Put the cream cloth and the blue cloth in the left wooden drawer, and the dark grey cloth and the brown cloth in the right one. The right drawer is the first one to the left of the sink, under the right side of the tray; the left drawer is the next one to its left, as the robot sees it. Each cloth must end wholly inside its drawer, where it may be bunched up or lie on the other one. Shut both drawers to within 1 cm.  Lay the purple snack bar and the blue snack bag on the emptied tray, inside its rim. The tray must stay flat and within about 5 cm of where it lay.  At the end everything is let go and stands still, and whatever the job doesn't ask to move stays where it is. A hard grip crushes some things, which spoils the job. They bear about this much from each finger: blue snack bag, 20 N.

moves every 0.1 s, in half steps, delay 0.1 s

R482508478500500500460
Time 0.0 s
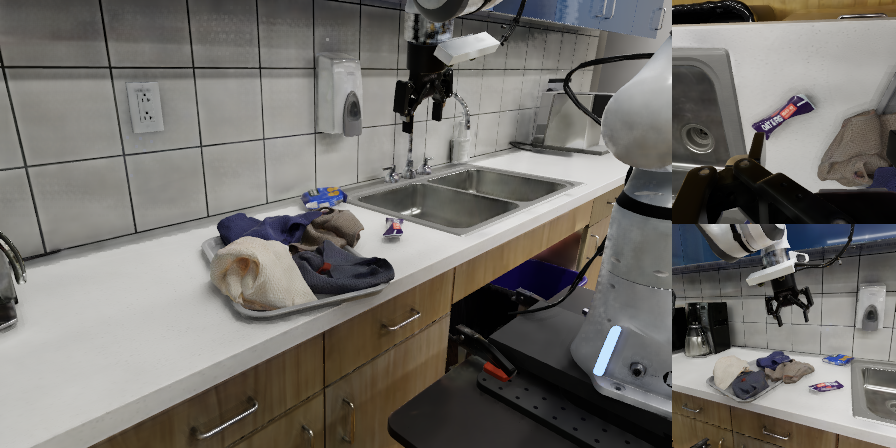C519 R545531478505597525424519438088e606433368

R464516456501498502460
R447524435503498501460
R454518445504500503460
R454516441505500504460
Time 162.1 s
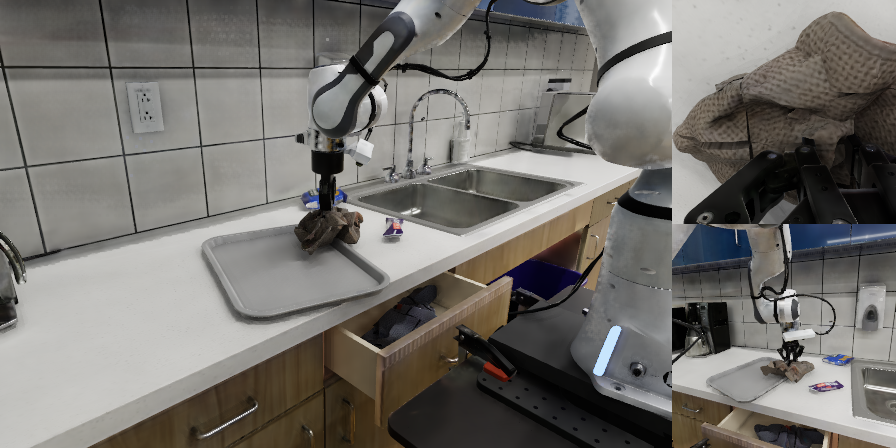C519 R496587504500600506488506401024e571461430

R492596463488500499490
R492596463488500499490
R492596463488500499490
R492596463488500499490
R492596463488500499490
R492596463488500499490
R492596463488500499490
R492596463488500499490
R493596465488500499490
R492596463488500499490
R494570467488500499490
R494546471488500499490
R495520473488500499490
R497494477488500499490
R498470479488500499490
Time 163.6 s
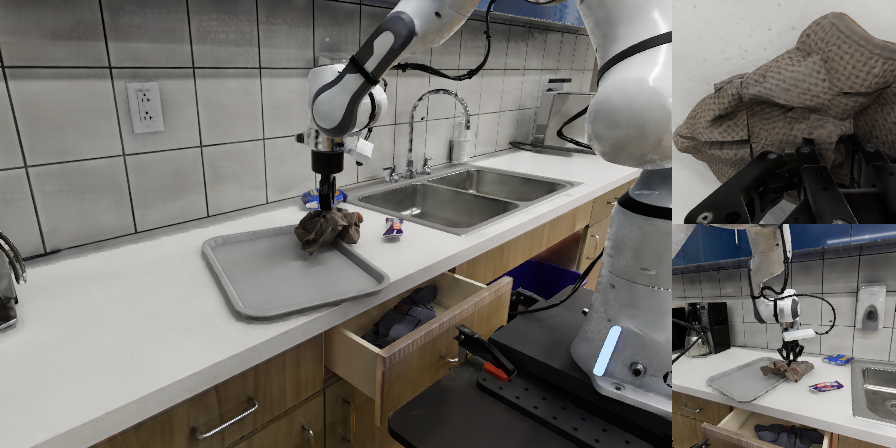C519 R496587503500600506488506401024e571460430

R497448481490500503490
R499428485496498505478
R500414487499498507479
R500500500500500500479
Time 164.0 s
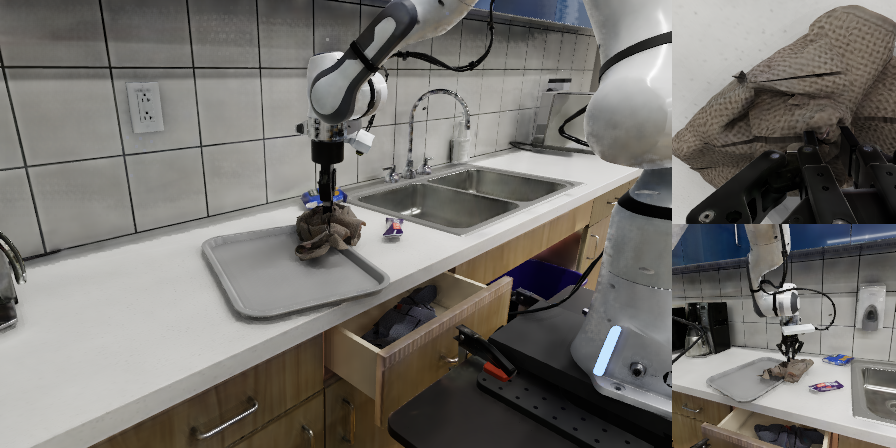C519 R496580502500600504487504401021e573458428

R500500500500500500490
R497518499
R496514505
R495510507
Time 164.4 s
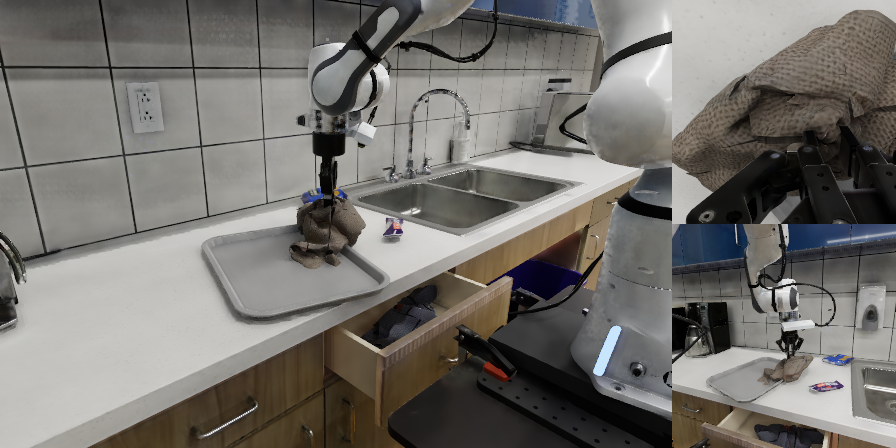C519 R497577502500600505487505401021e574455426

R495510507
R492510506
R492508506
R489504505
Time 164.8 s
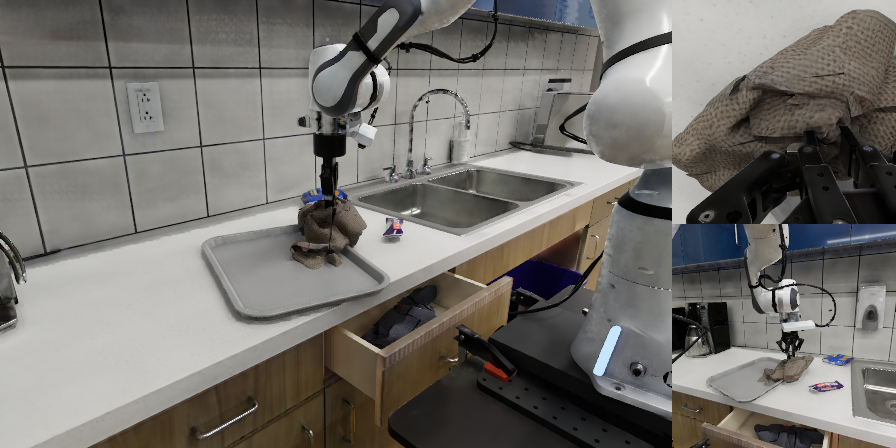C519 R498578502500600504487504401021e574456427

R489502505
R491500505
R493498504
R496498502
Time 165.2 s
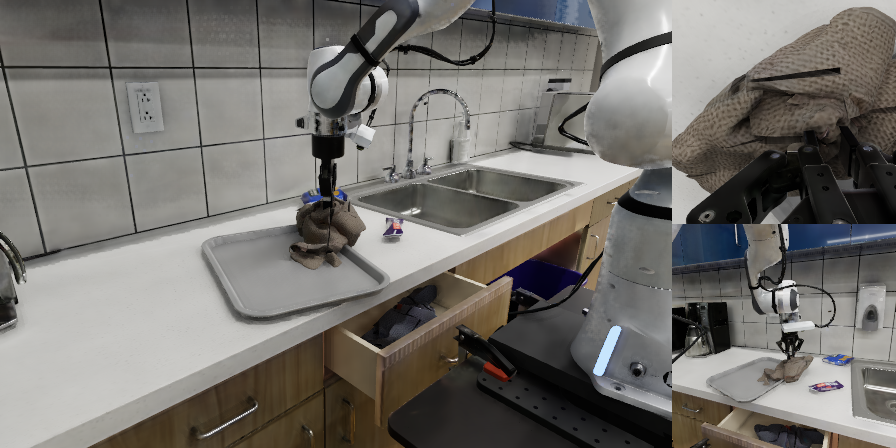C519 R497578502500600505487505401021e573456427

hold
hold
hold
hold
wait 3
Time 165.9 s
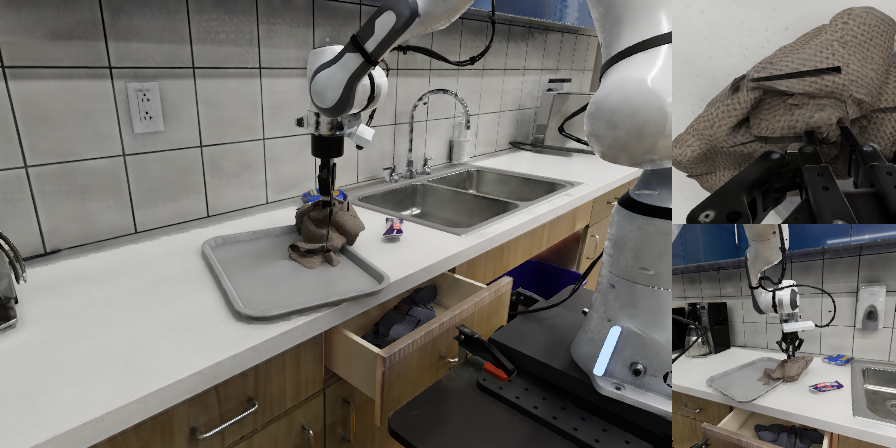C519 R496578503499600505486505401021e573456427

hold
R502472495501498502490
R500444491500498504490
R503416485501496506490
R509396478501496506490
R523392466500500504490
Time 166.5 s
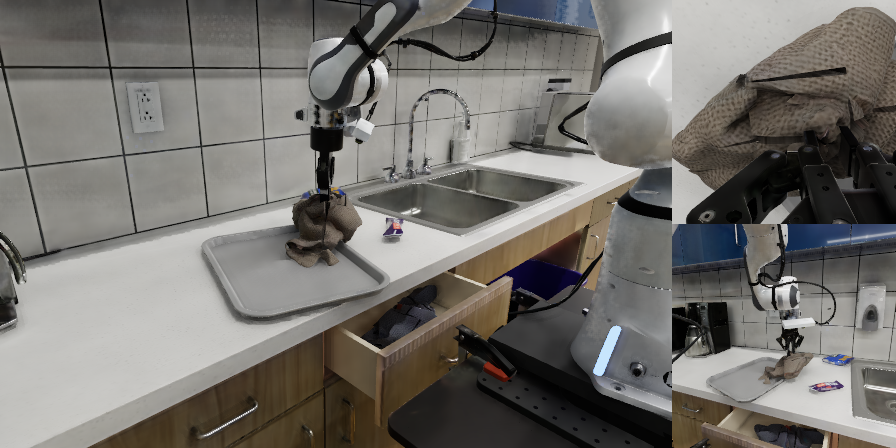C519 R494573503496600505487505401021e574454425

R537396454501506502490
R550402445502510499490
R557408439502512499490
R552436448501508497490
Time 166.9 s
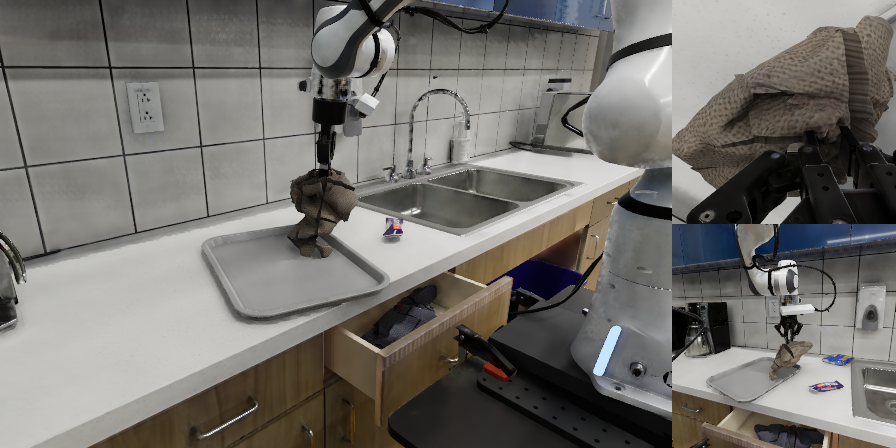C519 R495558501491599507484506401021e578447418

R544462459500506496490
R535486468
R527498475
R522502477
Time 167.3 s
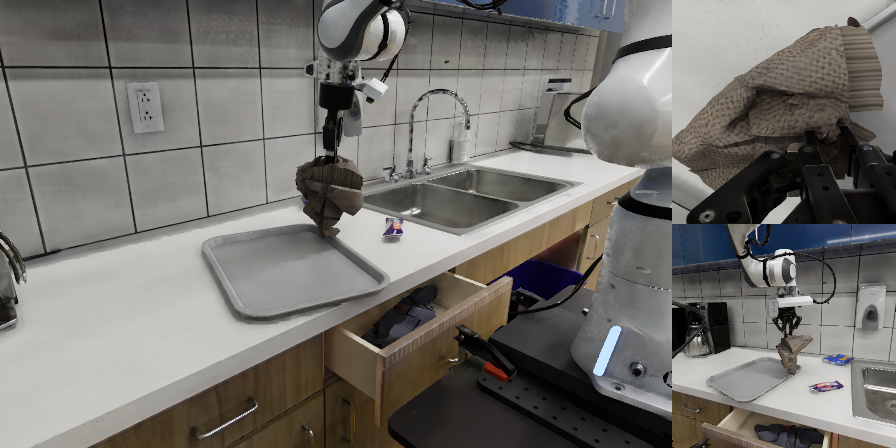C519 R498551498491599508482507402021e580443411

R519498481
R517494485
R512492489
R508494494
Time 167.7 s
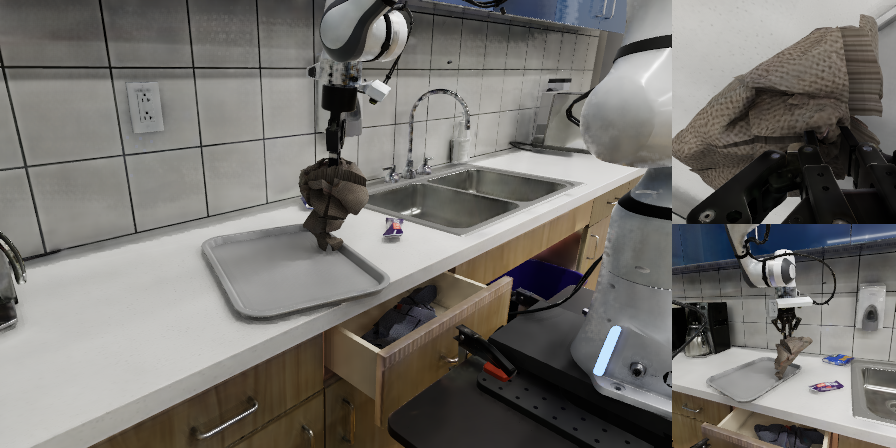C519 R500552496493599507482506402021e581442410

R503496496
hold
hold
R497502504
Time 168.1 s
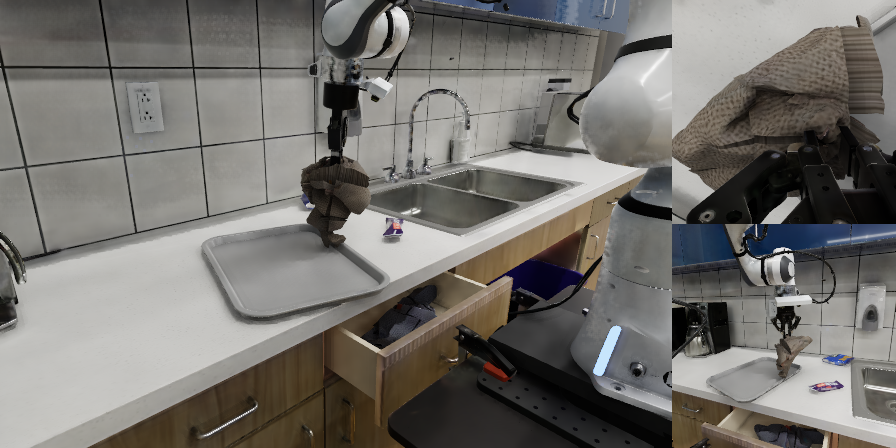C519 R501551495493599507481506402021e582441409

R497502504
R497502504
R497502504
R497502504
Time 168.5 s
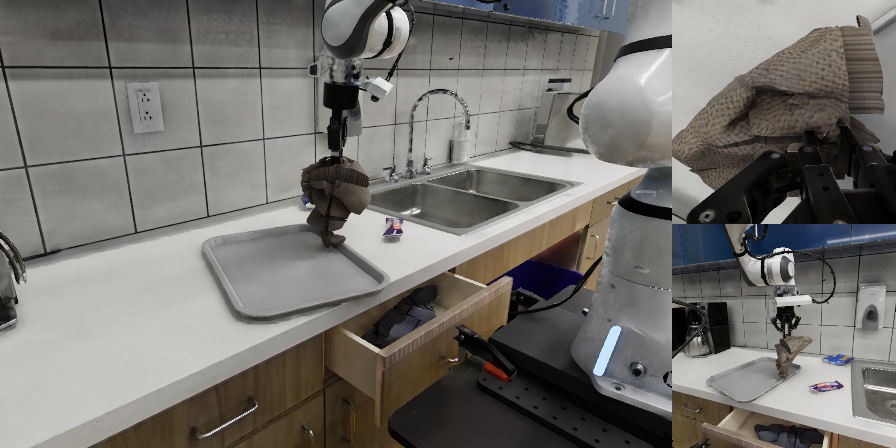C519 R501551495493599507481506402021e582441409

R497502504
R497502504
R497502504
R497502504
R497502504
R497502504
R497502504
R497502504
R497500504
R497500504
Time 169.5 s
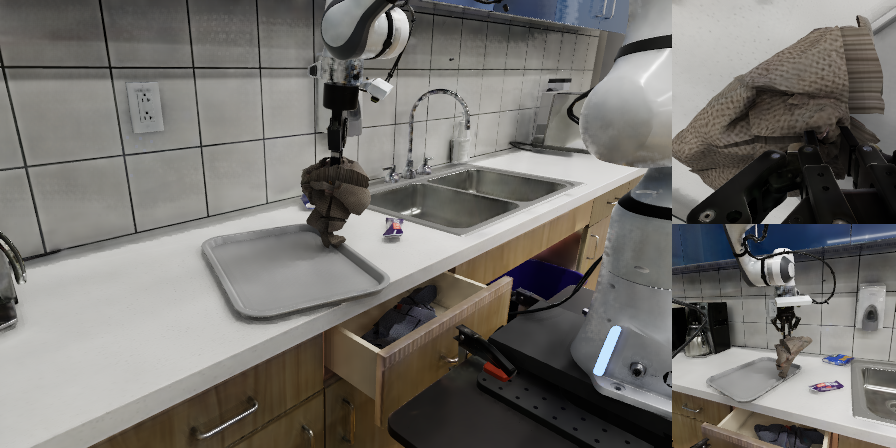C519 R501551495493600507481506402021e582442409

R499500503
R499500503
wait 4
R519482477496514497490
R540464455490528494490
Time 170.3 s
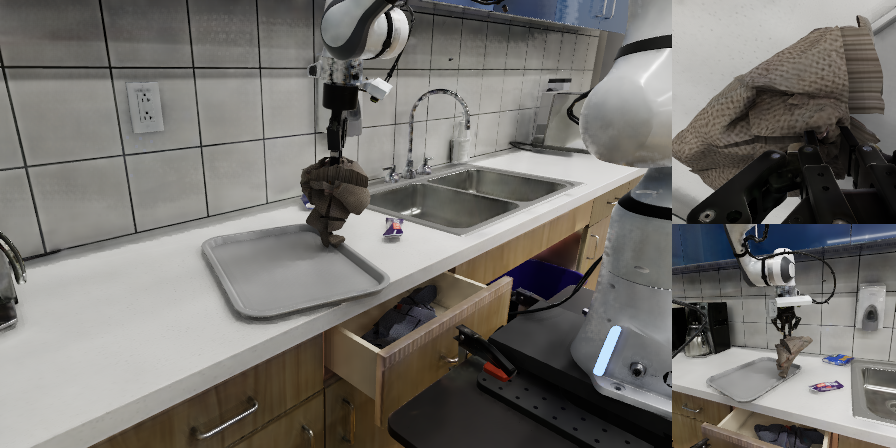C519 R501551495493600507481506402021e582441409

R557458435490540494490
R564454424488546495490
R572464421492550497490
R576478420495552498490
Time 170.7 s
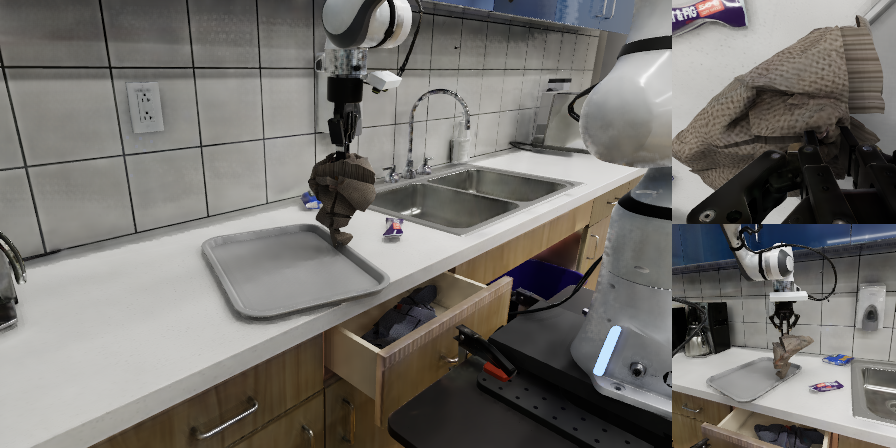C519 R505547489497600503463502407021e583439404

R577488422497552499490
R579496421498552501490
R577498422498554501490
R576498425499554503490
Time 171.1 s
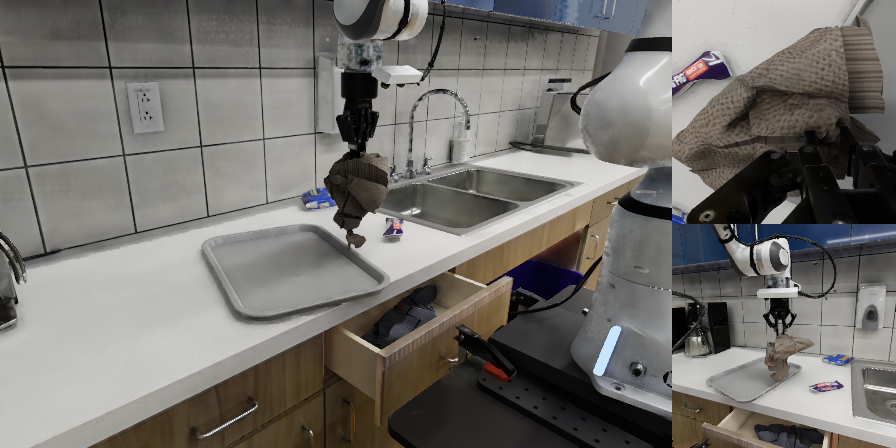C519 R513546480499600502441501419021e586436394

R573498429501554502490
R574498430502554504490
R573498431502554504490
R573498431502554504490
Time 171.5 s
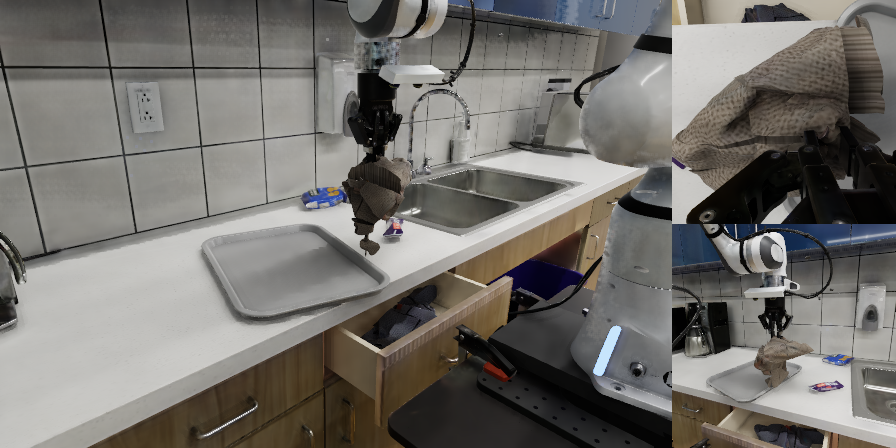C519 R522546471501600500422501437021e589433384

R572498434504554503490
R572498434504554503490
R572500434504554503490
R571500432502556504490
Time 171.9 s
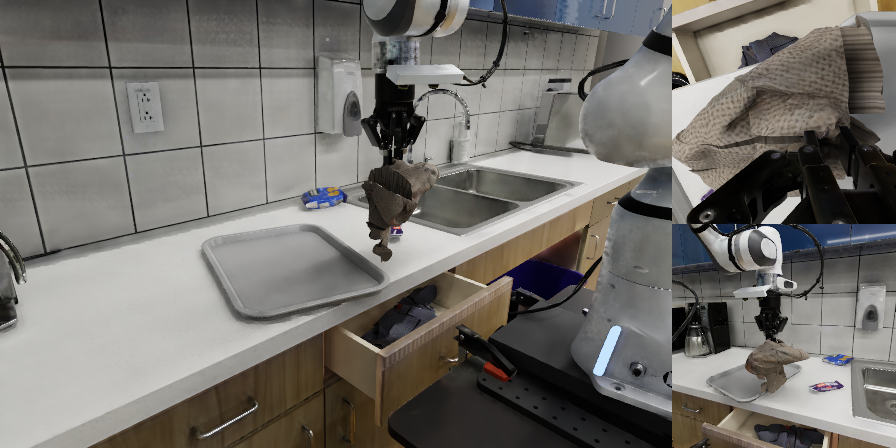C519 R528546464501600499410501457021e591433375

R572504434502556504490
R570506435502556504490
R567516438502554504490
R565522442501554502490
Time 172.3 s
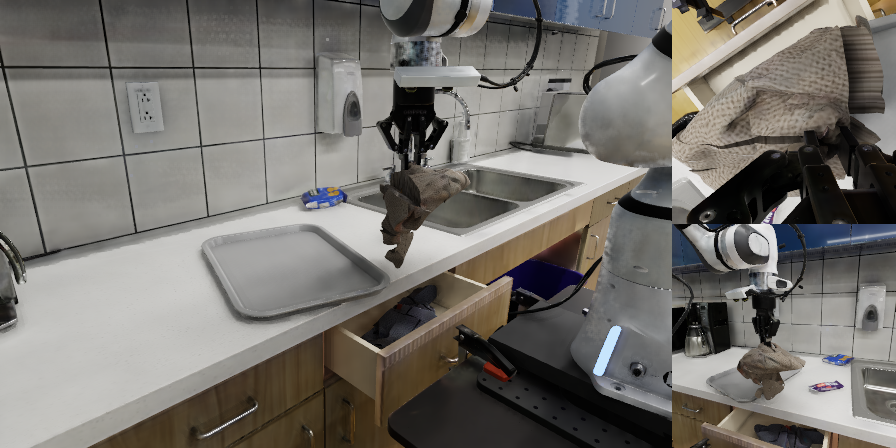C519 R536547456501600499402501482021e594433364

R557532448501552502490
R548536457504548503490
R539536466504542503490
R531534477505534502490
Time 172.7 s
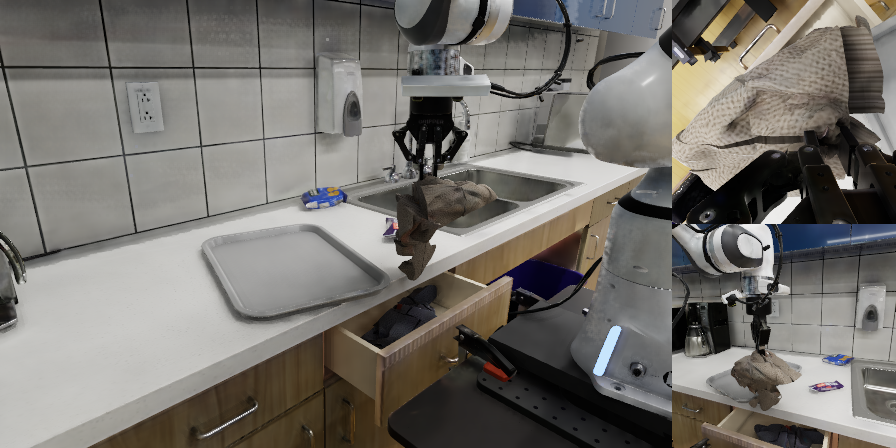C519 R543551448501600498400501509021e596435355

R526530485505528502490
R521526489505524502490
R520524490504520503490
R518522491504520503490
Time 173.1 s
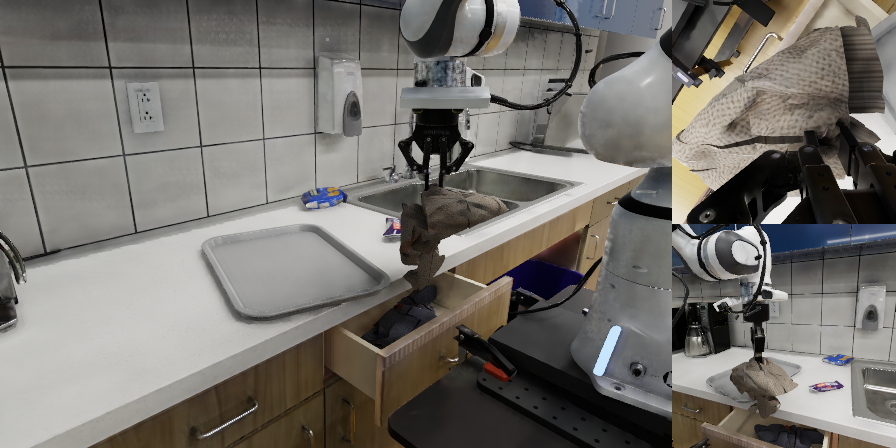C519 R545555446501600498402502521021e595435354

R518522491505518504490
R518522491504518503490
R517518494504514503490
R516512496505510502490
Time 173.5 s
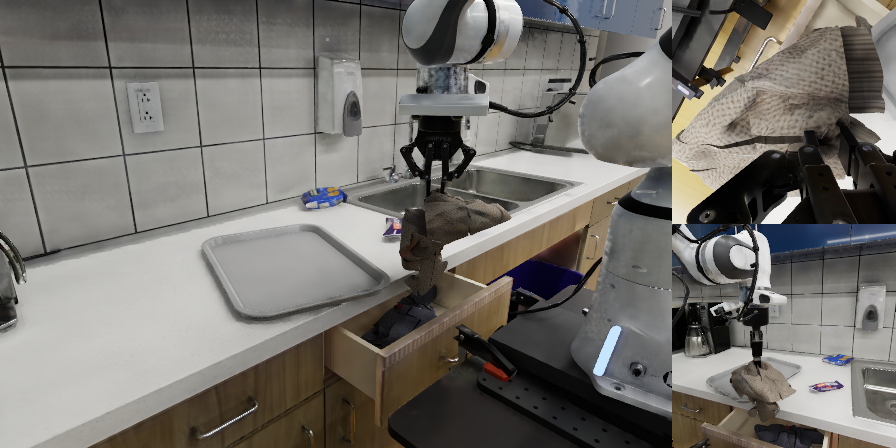C519 R546558445501600498404501528021e595436353

R513508498505508502490
R513506498504506503490
R513506498504506503490
R513504498504506503490
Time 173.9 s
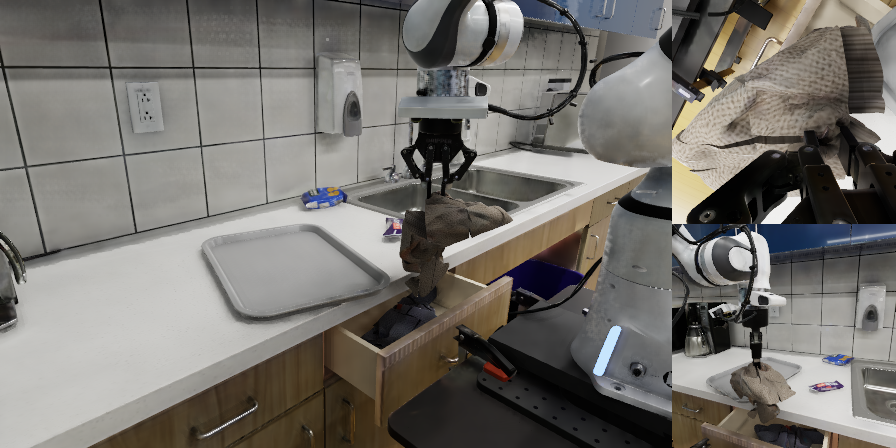C519 R546558445501600498405501530021e595436353

R513504498
R508502498
R504500500
R502498499
